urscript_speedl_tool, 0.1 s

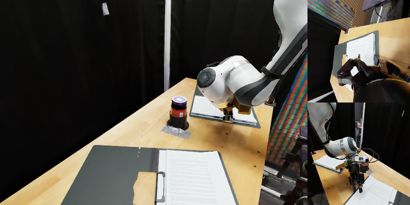R 374 427 650, 59 68 44, -24 67 -71, 57. Camera 474, 0 50 87, 100 1 0

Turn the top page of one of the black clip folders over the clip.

speedl(in_tool([0.006, -0.002, -0.001, 0.00, 0.00, 0.00]), a=5)
rq_move(209)
